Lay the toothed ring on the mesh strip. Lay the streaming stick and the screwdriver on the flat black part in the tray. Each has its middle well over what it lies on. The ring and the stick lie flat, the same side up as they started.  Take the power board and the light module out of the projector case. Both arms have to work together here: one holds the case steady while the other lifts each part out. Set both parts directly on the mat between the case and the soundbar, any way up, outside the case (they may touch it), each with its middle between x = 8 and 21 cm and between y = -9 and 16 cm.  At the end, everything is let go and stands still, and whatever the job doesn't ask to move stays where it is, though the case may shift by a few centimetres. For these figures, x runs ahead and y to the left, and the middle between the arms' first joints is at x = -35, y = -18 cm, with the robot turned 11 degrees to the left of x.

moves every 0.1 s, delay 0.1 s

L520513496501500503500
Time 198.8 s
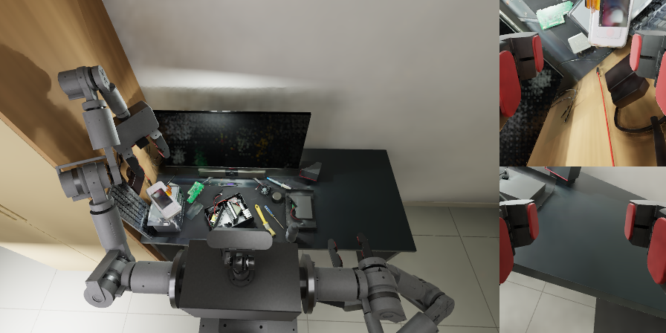C556 R602799354501533594594469510106e658762287 L394734416500600504427503432106e400665355

R500501498 L541527492501501507500
R500502498 L555538487502502510500e579479446
R500501499 L558539487503501510500
L559539493504502510500
R501501498 L559542496504504510500e542513476
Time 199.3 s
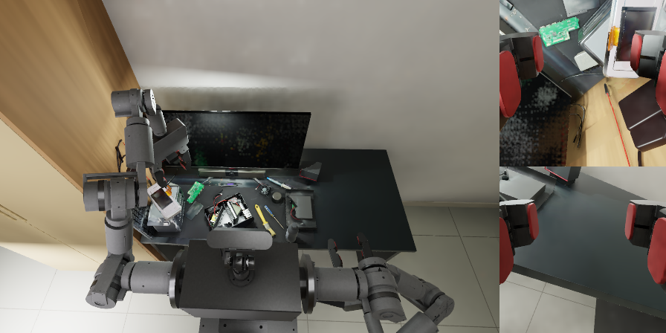C556 R602799354501533594594469510106e658762287 L421752410486599508426495433106e425658336

L553548508507508509500e516503480
L546552519510511507500
L535551532513515506500
L530552540514518505500e497501500
L528551541515519505500e496502506
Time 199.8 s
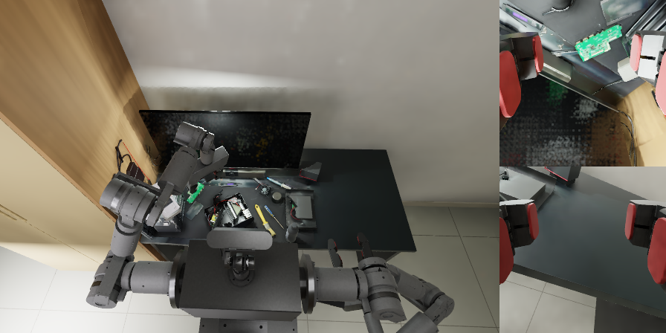C556 R602799354501533594594469510106e658762287 L444776418479594528415497448106e434661328

L526549538516520505500
L526546534517520505500
L526544532517519506500e497518530
L525543530516520506500
L528545530517522506500
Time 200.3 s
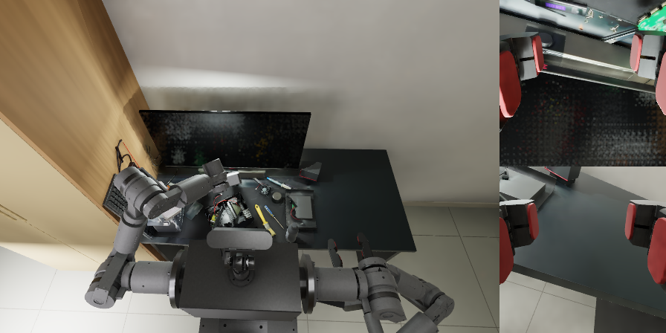C556 R602799354501533594594469510106e658762287 L456800436486579559403500477106e433666336

L527538525514519505500e495546551
L530532522513517503500e495547545
L521518514508510501500e498530526
L507505503502503500500
hold
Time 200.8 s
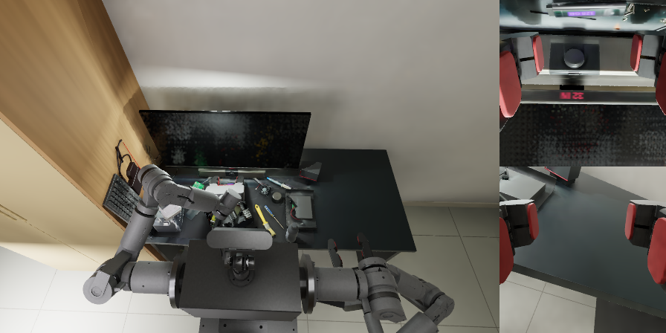C556 R602799354501533594594469510106e658762287 L466814444498567574400497499106e432682354

hold
hold
hold
L500509503500499501500
L500516506500498501500
L500518506499497501500e497523515
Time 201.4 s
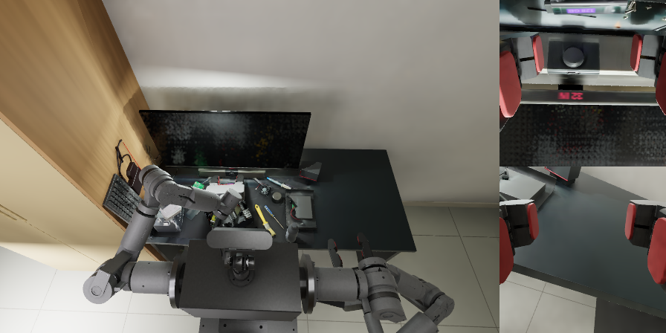C556 R602799354501533594594469510106e658762287 L466817445496567574400497497106e432685355

L500517505e495524516
L499510502
L499503500
hold
hold
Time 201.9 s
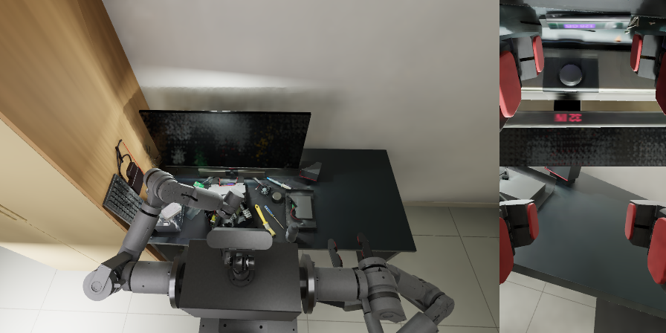C556 R602799354501533594594469510106e658762287 L465822447494567574400496496106e431692360

hold
L500501500
L500502500
L500503500e490511510
L501503500e486515514
L500503500
L499503500
L500503500e490513509
L500503500e487516512
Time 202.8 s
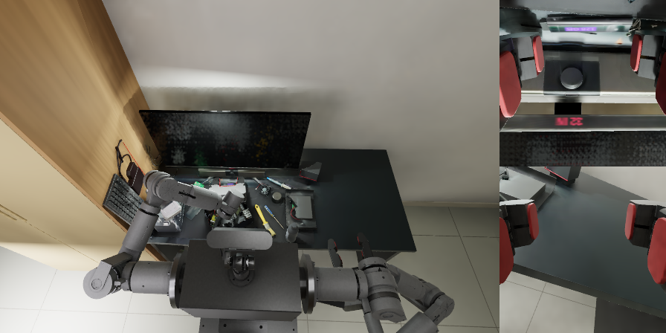C556 R602799354501533594594469510106e658762287 L466823447494567574400496496106e428696364

L499504500
L500500500
L500500500
hold
hold
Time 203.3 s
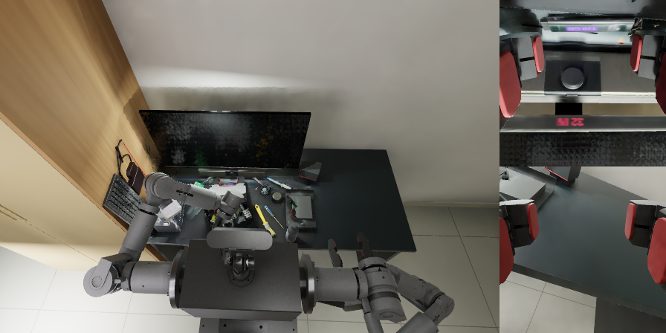C556 R602799354501533594594469510106e658762287 L466823447494567574400496496106e425699366

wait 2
L500501499
L500501498
L500500500
hold
L500499499
hold
L500501499
L500502499
L500502499e492510507
L500502499e489513508
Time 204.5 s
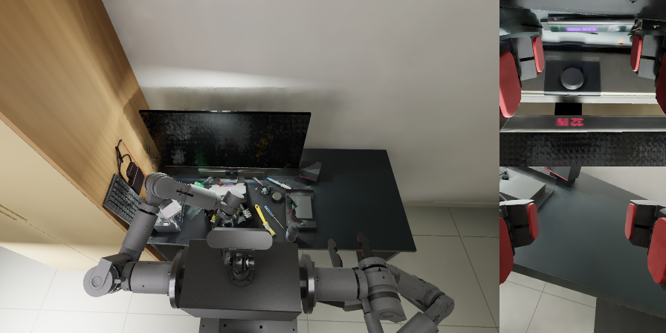C556 R602799354501533594594469510106e658762287 L466823447494566575400496496106e425700367

L500500500
L500500500
hold
L500500499
L500498499
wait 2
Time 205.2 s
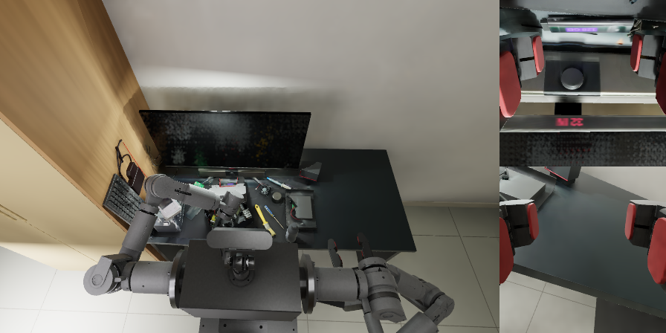C556 R602799354501533594594469510106e658762287 L466823447494567574400496496106e422703369

hold
hold
L500501500
L500502500
L501503500
Le492513506
Le491512506
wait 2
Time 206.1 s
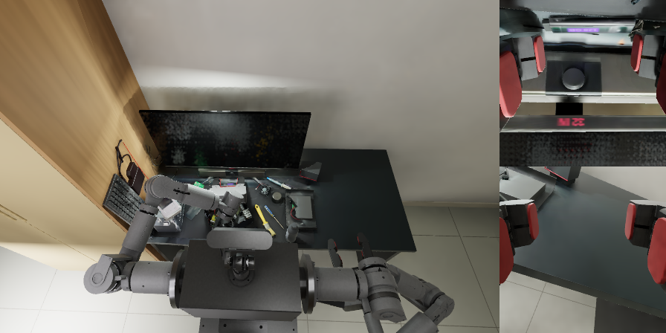C556 R602799354501533594594469510106e658762287 L466823447494566575400496496106e421705370

hold
hold
L500501499500500500460
L500501499500500500460
L500501500500500500460
L500500500500500500460
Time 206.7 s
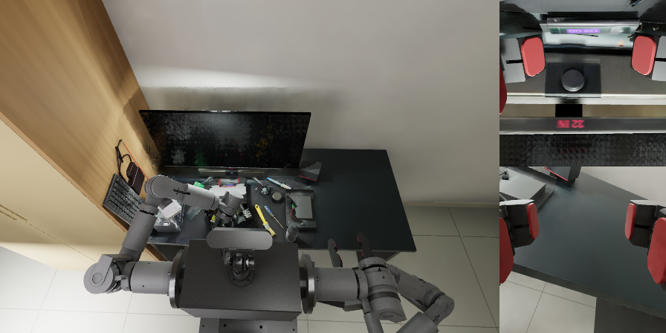C556 R602799354501533594594469510106e658762287 L466823447494567574400496496072e420706370

L499500500500500500460
L499500500500500500460
L500499501500500500460
L500500500
L500501500
hold
Le496506502
Le497506502
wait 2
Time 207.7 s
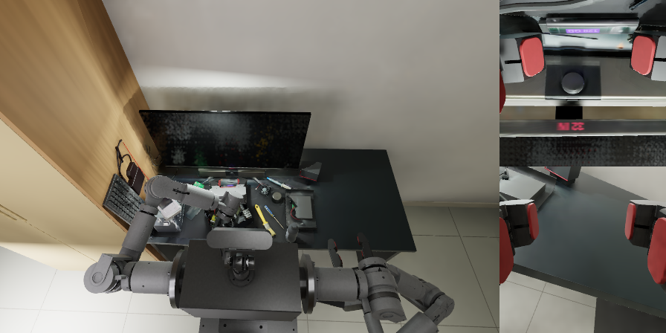C556 R602799354501533594594469510106e658762287 L466824446494567574400495496072e419705370

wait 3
L501487498
L501473497
L512468493499506501490
L523468489497512501490
L530478487496516501490e477485502
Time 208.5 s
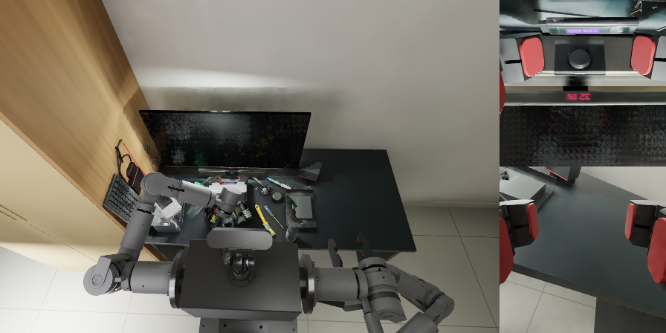C556 R602799354501533594594469510106e658762287 L471812443500568573400495505072e415699370

L533488487496517502490e479493503
L534493487495518502490
L535493486495518502490
L535492487495517502490
L536493486495517501490
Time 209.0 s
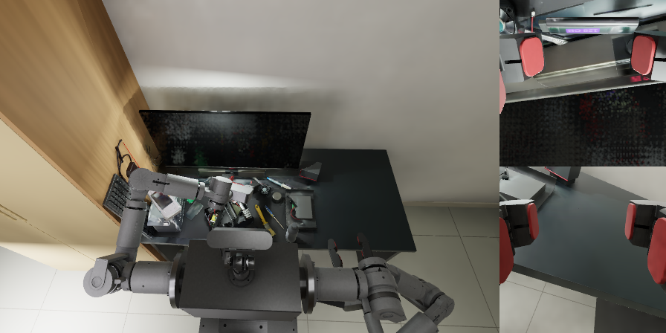C556 R602799354501533594594469510106e658762287 L487807436518574564407492535072e406695371

L536493486495518501490
L535494485495518501490
L538494484496517500490
L539495484497518500490
L541497484498518499490
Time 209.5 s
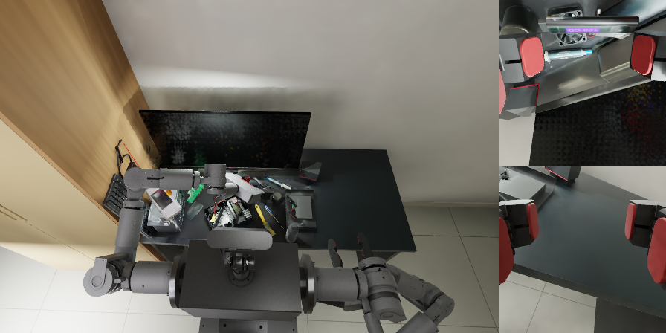C556 R602799354501533594594469510106e658762287 L509804427537580548427494568072e402697373

L542498483498518498490
L543499482499518497490
L544500481500518496490e504516503
L546502481501517494490e504519503
L547502482502517493490
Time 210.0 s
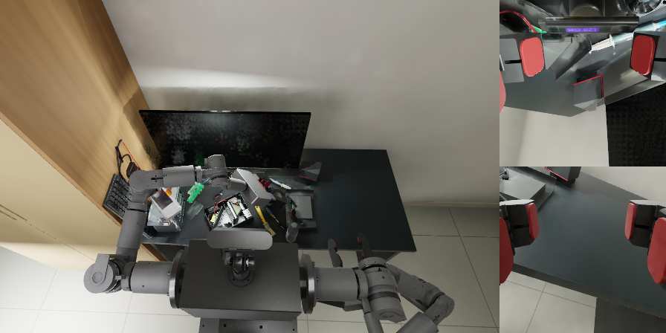C556 R602799354501533594594469510106e658762287 L532803417556577532453498588072e403708375

L546505482503517492490
L546506481503516491490
L546506481503515491490
L546505481503515491490
L538512485503512493490
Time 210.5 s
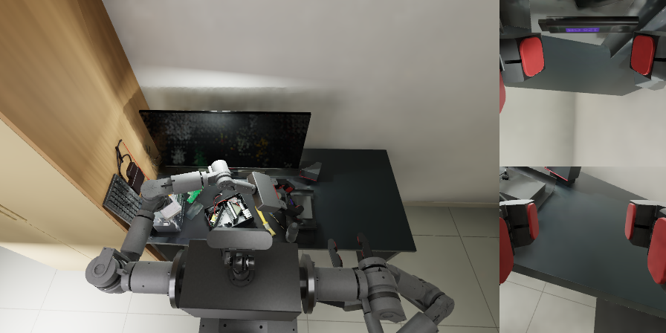C556 R602799354501533594594469510106e658762287 L557805407574565516482496598072e407727375

L530519490501508495490
L517520495500504498490e515520492
L508519497e509508496
L504511499
L501507500
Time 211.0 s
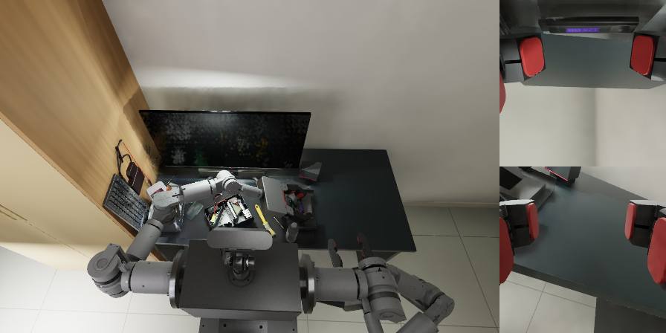C556 R602799354501533594594469510106e658762287 L565814404578562511488496599072e413739371

L500503500
hold
hold
hold
L500500500500500500508
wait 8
L498497500500500500540
R499500501 L497494500500500500540
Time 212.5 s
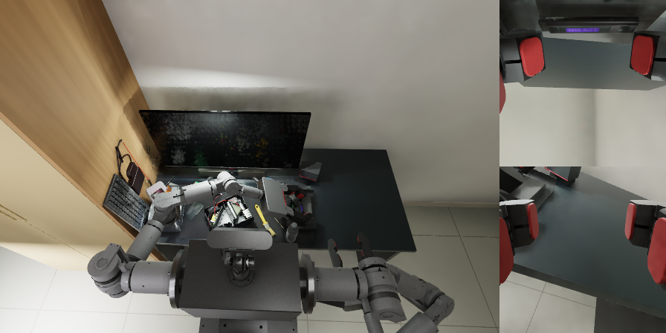C556 R602799354501533594594469510106e658762287 L565815404578562511488496599087e413739371

L496494499500500500518
L496494500
L493487499
L490480499
R488499522501493502500 L490479500
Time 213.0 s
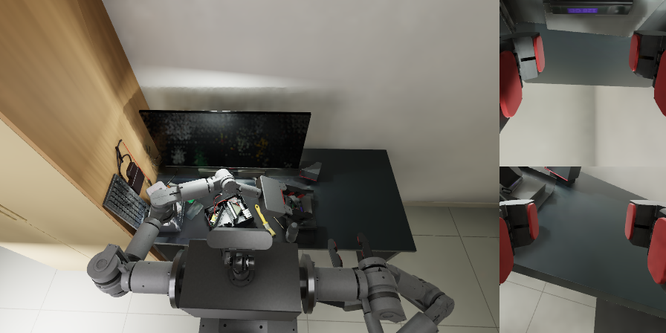C556 R602799354501533594594469510106e659759289 L563809403578561511488497599106e410735373

R476497544502486505500 L490481499e489479506
R470495557503482506500 L477473503503505507500e492465505
R466495564503481506500e522405529 L465465507506510513500
R465496566500481504500e514400488 L461473507508512516500
R464496566497482503500 L460485506508513517500
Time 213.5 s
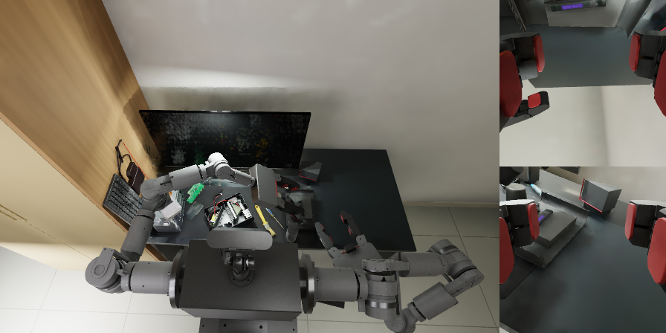C556 R585798383467528590589478540106e669728301 L548794406569572508501487599106e408719375

R460496568491483500500e498456427 L460491504508514518500
R456499569486483496500e498494455 L461493504508514518500
R454497564480484492500e500514496 L462494503508514517500
R449495558475485488500e499518553 L461495504508513517500e525473486
R446491539474486484500e491507591 L458495505508513518500e526475484
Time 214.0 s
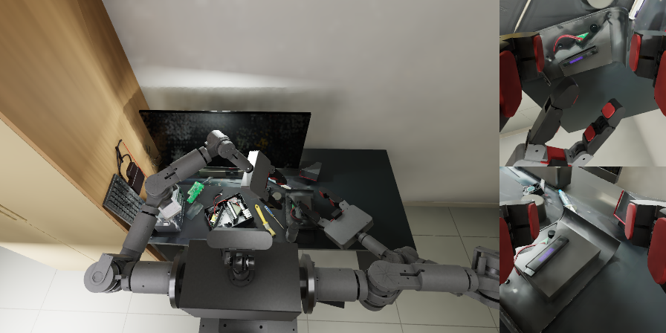C556 R563799408445545570575490566106e667712296 L526792410543590507532477592106e418704370

R462494533475490476500e475490618 L457495505509514518500
R471494521481489473500e461476617 L456498505508514517500
R468494505486485473500e449469604 L453499507508513517500
R472498493492482479500 L449502508508513518500
R475503489495480482500 L446502511509513518500
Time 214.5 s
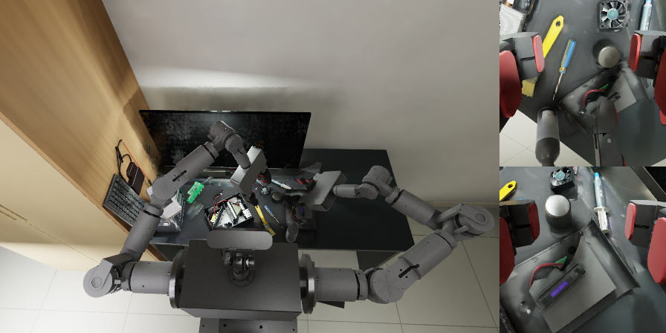C556 R546798415457582539551486585106e653706338 L502790414516598515561478576106e425694364

R477503489497480483500 L441506510509514518500e485475497
R479503490498480483500 L438508512508514517500e479473498
R480504490498479484500 L435509513508512517500
R481504489499479484500 L434510513508512517500
R481504489499479484500 L440516512508512515500
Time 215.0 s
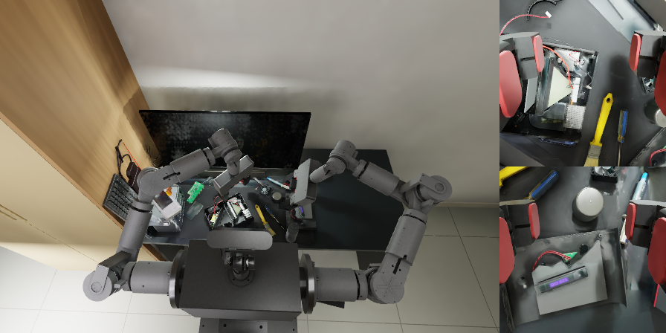C556 R536800411474594522511480597106e626699358 L469796420489595530583492555106e418685363

R481503490499479484500 L445521510507511513500
R483505491499479484500 L456527506505508510500
R485507491499479484500 L466531502504506508500
R488509492499479484500 L478525501502504505500
R490510493499479484500 L487518500501502502500
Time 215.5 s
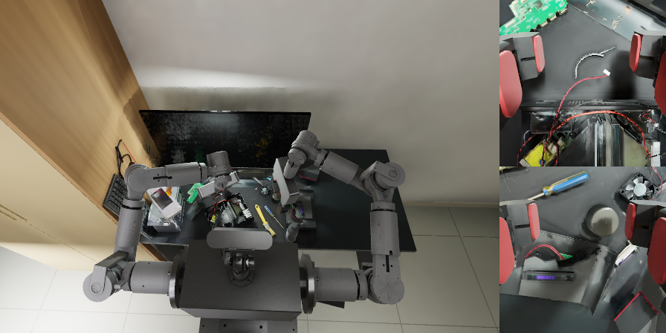C556 R527803407496599514467486593106e595696366 L447810422478589540591504542106e411683365

R493512495499479484500 L495509500
R495514497500480484500 L499502500
R497512498500485488500
R499509498500489491500
R500504500500494495500
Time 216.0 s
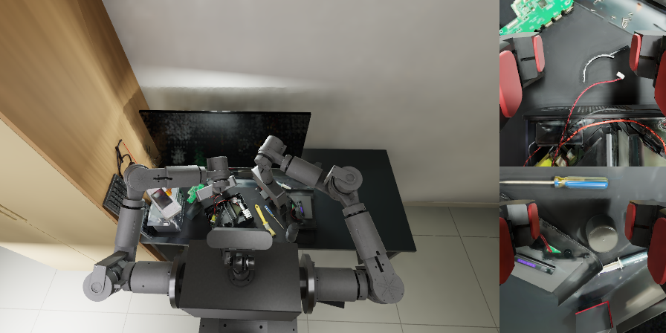C556 R525808406515598514440498580106e571699364 L446812423478588541591503542106e411684365

R500501500
hold
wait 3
L503503498500500500460
L506506497499500500460
L504510498499500500465
